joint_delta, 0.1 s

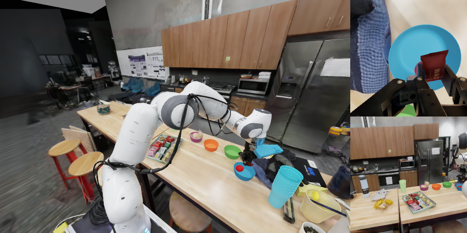R joints -26 28 -13 -99 9 126 -88, 527 -403 111, -1 0 -100, -71 71 1, 27. Camera -127 -335 701, 75 49 -44, 52 -85 -5

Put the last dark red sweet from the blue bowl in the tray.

R509480500469501513514473
